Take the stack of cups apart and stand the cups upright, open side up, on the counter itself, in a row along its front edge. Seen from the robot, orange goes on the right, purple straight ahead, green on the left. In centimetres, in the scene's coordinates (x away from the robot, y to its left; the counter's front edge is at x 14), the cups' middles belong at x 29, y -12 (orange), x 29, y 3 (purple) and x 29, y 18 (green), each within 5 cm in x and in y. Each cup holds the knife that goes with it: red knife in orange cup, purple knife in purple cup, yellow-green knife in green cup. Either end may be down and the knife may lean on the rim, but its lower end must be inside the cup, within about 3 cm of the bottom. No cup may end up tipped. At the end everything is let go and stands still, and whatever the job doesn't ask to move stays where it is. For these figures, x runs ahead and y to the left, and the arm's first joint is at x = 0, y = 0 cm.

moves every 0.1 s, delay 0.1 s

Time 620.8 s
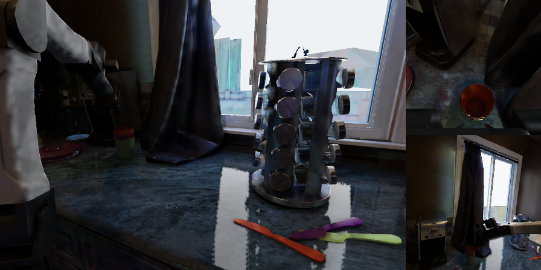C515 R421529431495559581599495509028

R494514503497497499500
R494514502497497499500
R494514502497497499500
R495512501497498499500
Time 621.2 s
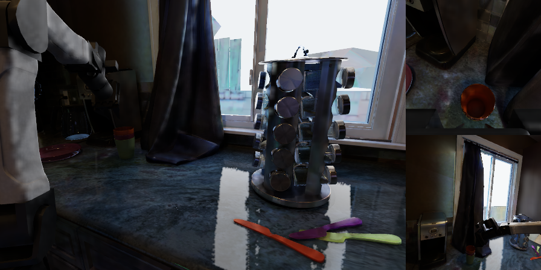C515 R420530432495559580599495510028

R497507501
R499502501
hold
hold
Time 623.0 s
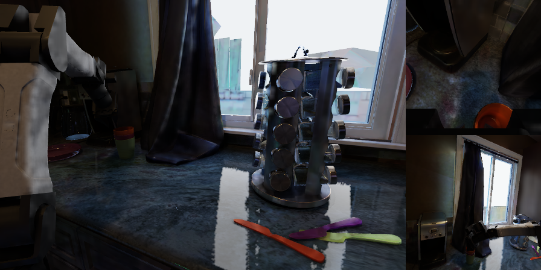C515 R412540444491563577599495516028

R502507504500503501500
R503508504500503501500
R503510504500503500500
R503512503499503500500
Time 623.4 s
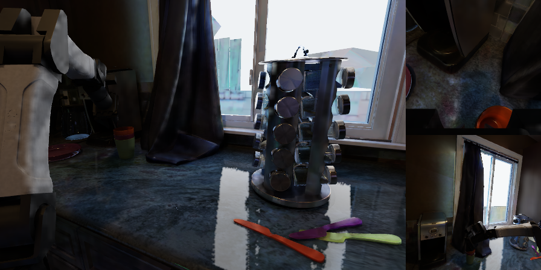C515 R412541446491563577599495516028

R503510501499503500500
R503507501500503500500
R503504500500503500500
R503505499499503500500
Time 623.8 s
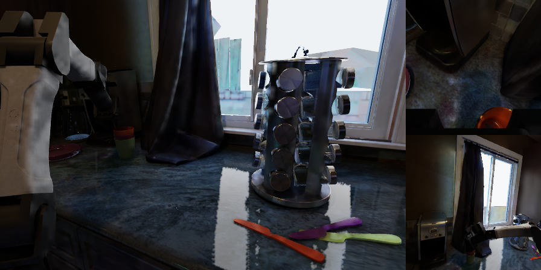C515 R412542446491563577599495516028

R504506499499503500500
R504505499499503500500
R503505499
R503505499
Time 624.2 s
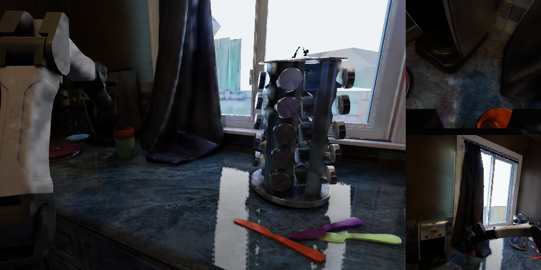C515 R412542446492563577599495515028

R502505499
R501505499
R501504499
R501504498
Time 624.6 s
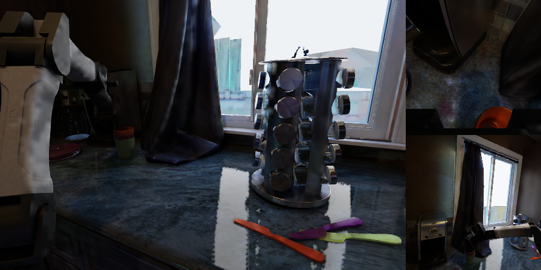C515 R412543446493563577599495513028

R500503498
R500503498
R500502499
hold
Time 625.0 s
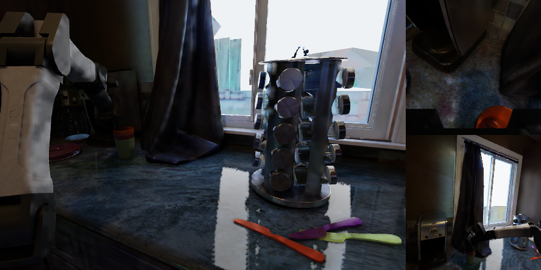C515 R412543446493564577599495513028

hold
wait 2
R500500500500500500471
R500499500500500500471
R500500500500500500486
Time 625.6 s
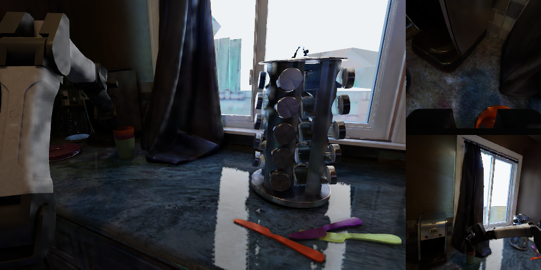C515 R412544446493564577599495513007

hold
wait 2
R500490502502500501499
R499480505503500501499
R499463507505500501499
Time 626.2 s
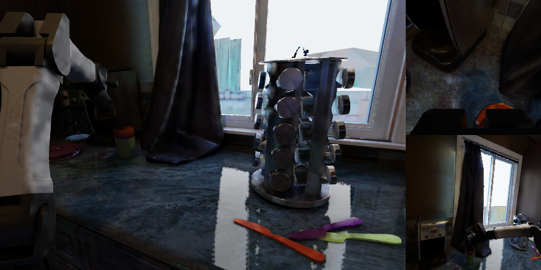C515 R412544446493564577599495513001

R498447510507500501499
R498435512508500502499
R498432511508500502499
R504445494504500501499
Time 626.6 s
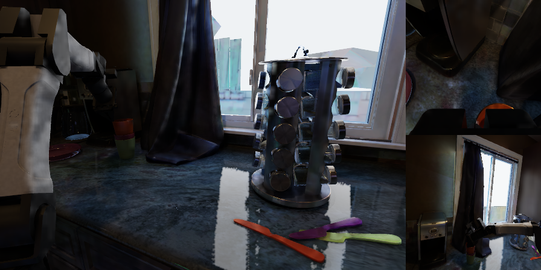C515 R412530447493563577599495513001

R510461478501500500499
R517474463499500500499
R520468455503499501499
R520463461506499501499
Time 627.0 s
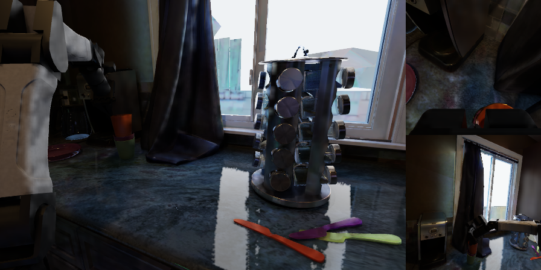C515 R414530439494568573599495513001

R517463472507499501499
R508469486507498501499
R503478492505497501499
R502481495504497501499
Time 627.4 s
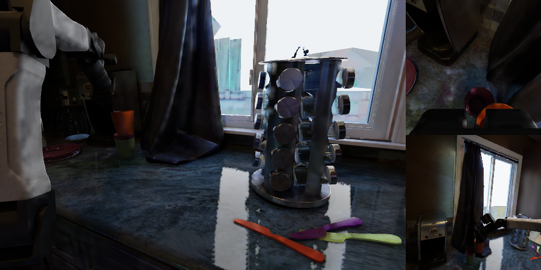C515 R419525432495567574599495511001

R502480496505498500499
R503479497505498500499
R503479496505498500499
R502479497505499500499
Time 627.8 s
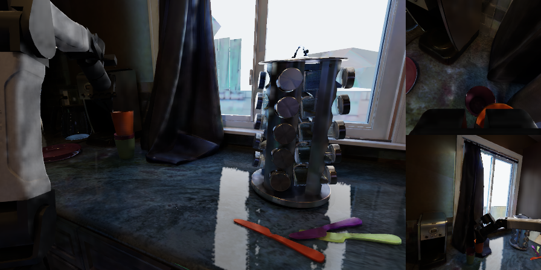C515 R419525431494567574599495513001

R501484498504499500499
R500492499
hold
R500502501
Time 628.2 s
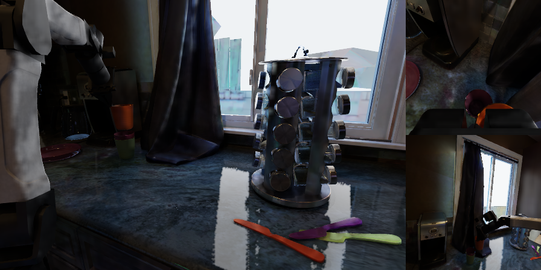C515 R419519430493563577599495513001

R500502501
R500502501
R500502501
R500502501
R500502501
R500502501
R500502501
R500502501
R505502492499503500499
R510502483499506500499
R523504466500513501499
R534499454502520501499
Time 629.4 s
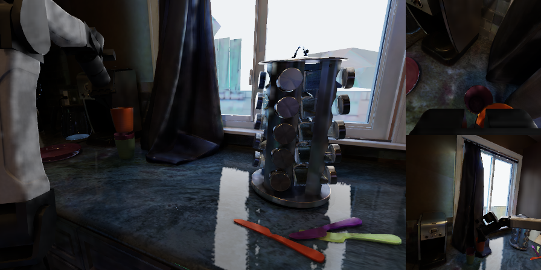C515 R421523426495566575599495511001

R550497447503526500499
R559499447503530500499
R565506447502533500499
R566512447501533500499
